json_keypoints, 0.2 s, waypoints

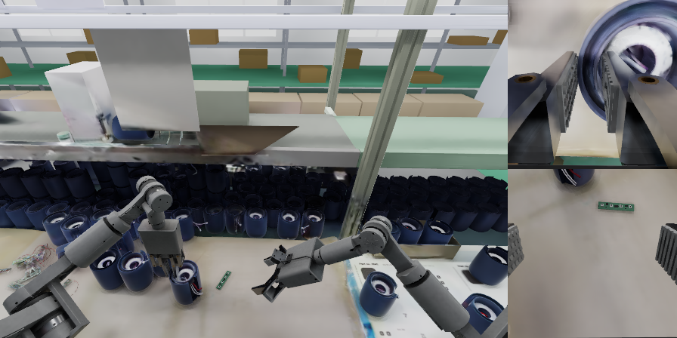R 446 -21 187, 25 64 -73, 93 -37 -1, 81. L 504 249 124, -1 0 -100, -1 -100 0, 16. Base. Camera 54 -2 790, 84 0 -55, 0 -100 0
{"right": {"points": [416.2, -97.0, 274.6, 399.0, -2.3, 187.1, 492.5, -39.3, 186.4]}, "left": {"points": [504.8, 248.9, 244.3, 503.3, 231.3, 124.2, 503.8, 267.6, 124.4]}, "base": [0.0, 0.0, 0.000]}

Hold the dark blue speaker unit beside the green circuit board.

{"right": {"points": [416.5, -97.4, 274.8, 399.4, -2.9, 187.1, 493.0, -39.7, 186.7]}, "left": {"points": [514.0, 248.1, 247.4, 510.4, 238.6, 127.5, 516.3, 257.7, 127.4]}, "base": [-0.3, 0.0, 0.000]}
